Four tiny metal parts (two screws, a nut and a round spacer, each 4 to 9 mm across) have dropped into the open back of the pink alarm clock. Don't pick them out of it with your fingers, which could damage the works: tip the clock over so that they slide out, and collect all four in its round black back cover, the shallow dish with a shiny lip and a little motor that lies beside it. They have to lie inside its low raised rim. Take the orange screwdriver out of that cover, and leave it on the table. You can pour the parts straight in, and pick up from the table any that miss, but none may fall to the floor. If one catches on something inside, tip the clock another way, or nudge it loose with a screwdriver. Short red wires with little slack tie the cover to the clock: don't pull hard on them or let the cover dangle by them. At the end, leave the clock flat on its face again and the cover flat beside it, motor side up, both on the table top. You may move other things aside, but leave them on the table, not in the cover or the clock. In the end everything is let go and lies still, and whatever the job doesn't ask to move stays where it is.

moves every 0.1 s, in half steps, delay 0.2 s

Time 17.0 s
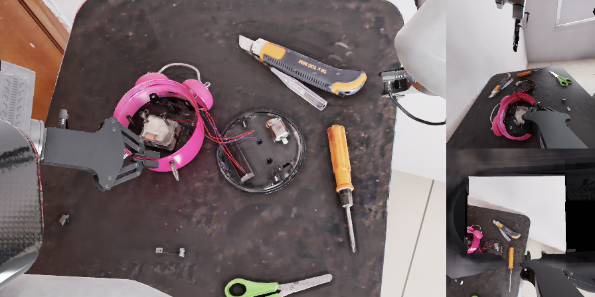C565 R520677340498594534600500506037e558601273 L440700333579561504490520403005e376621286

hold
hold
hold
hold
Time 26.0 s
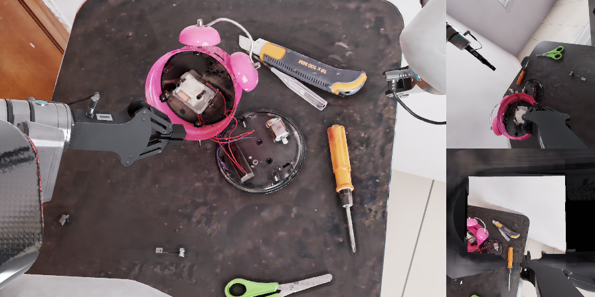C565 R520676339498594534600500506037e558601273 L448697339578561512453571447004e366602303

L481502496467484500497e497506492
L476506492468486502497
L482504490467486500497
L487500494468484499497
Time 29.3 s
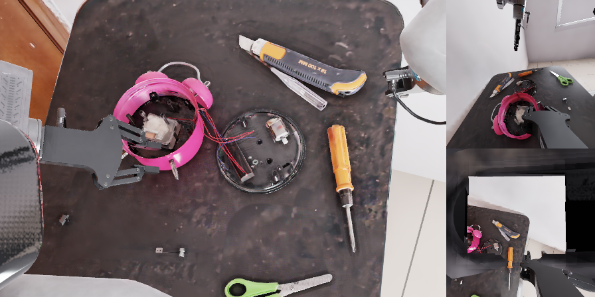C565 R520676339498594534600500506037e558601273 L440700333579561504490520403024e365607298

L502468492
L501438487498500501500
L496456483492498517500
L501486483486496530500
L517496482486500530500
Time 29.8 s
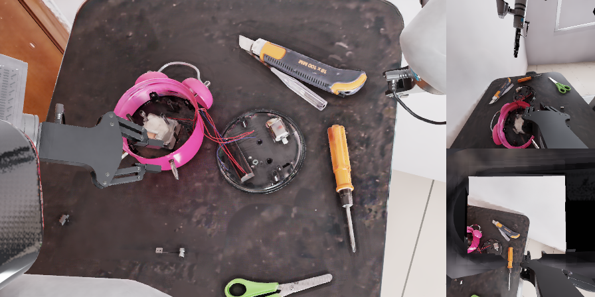C565 R520676339498594534600500506037e558601273 L442692329578563502491515401024e361599300

L517506486486498530500e537446555
L524508482486500530500e554452555
L526508478486504530500
L529506479485502529500
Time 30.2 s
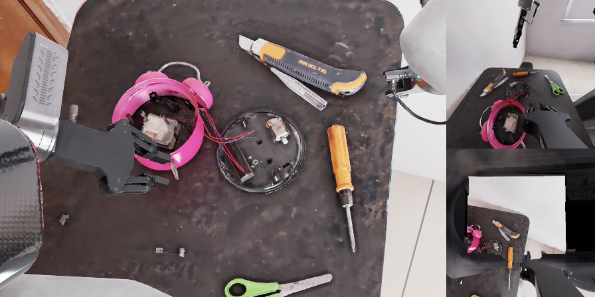C565 R520676339498594534600500506037e558601273 L446692324562578494493498400024e365587310

L533506477485502529500
L528508470485504529500
L529508472485504529500
L517506482492504517500
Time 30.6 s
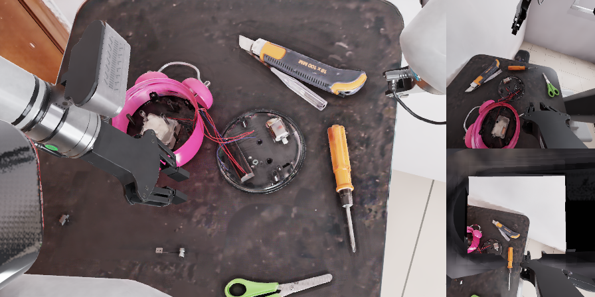C565 R520676339498594534600500506037e558601273 L451694319545588484497483401024e379582318

L515506483493504514500
L513508482487500518500e545518500
L519504481489502516500e548522498
L509504485493502512500
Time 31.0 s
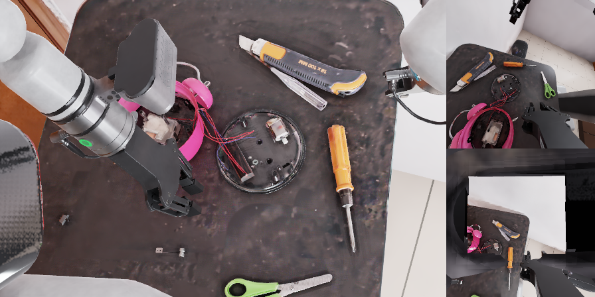C565 R520676339498594534600500506037e558601273 L455695316533591476500475403024e391582320

L508504490495502508500
L509504492494500509500e522522493
L511502488492500510500e525526491
L506506487493500512500
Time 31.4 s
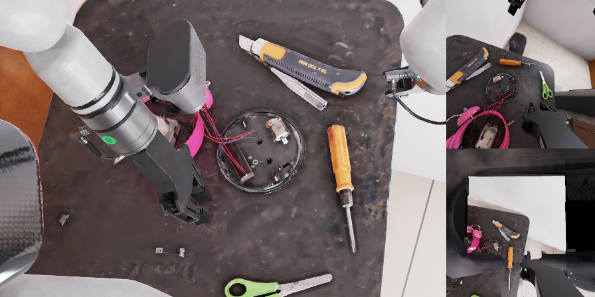C565 R520676339498594534600500506037e558601273 L457695314526592472502470405024e398585320

L507506486493500512500
L512502490495500508500
L507500493e509518492
Le497516495
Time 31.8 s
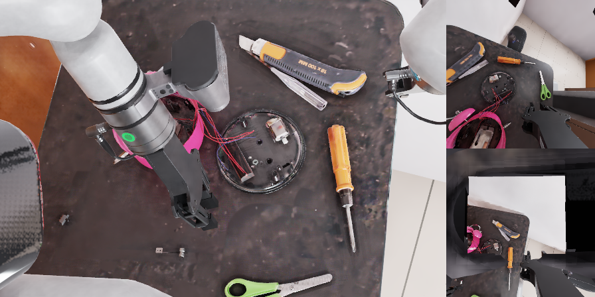C565 R520676339498594534600500506037e558601273 L459696311519593468505466406024e403588318

L493506500
hold
hold
hold
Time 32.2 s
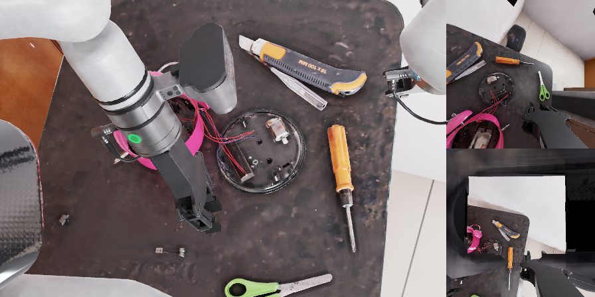C565 R520676339498594534600500506037e558601273 L459696311519592467505466406024e403590318

hold
hold
hold
hold
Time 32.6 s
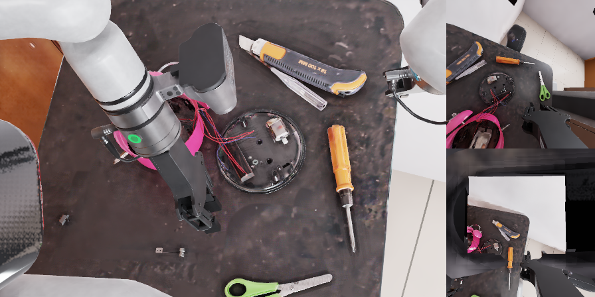C565 R520676339498594534600500506037e558601273 L459696311519593467505466406024e403590318

hold
hold
hold
hold
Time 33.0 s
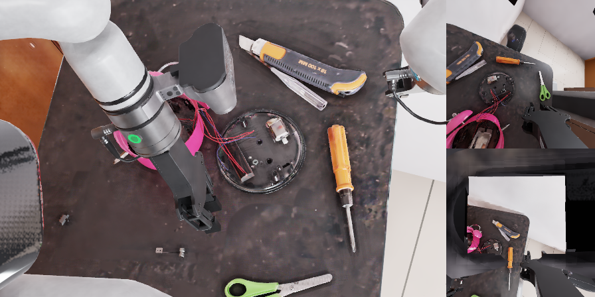C565 R520676339498594534600500506037e558601273 L459696311519593467505466406024e403590317

hold
hold
hold
hold
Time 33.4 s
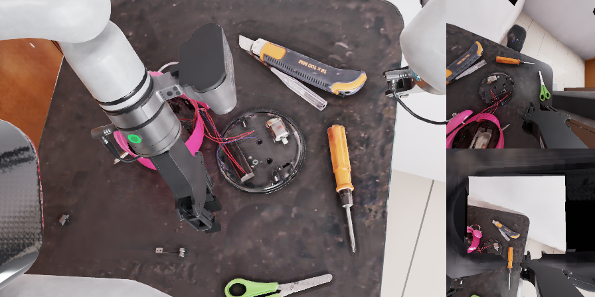C565 R520676339498594534600500506037e558601273 L459696311519593467505466406024e403590317

hold
hold
hold
hold
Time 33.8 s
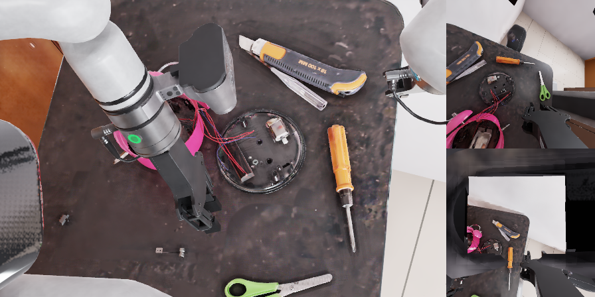C565 R520676339498594534600500506037e558601273 L459696311519593467505466406024e403590317

done
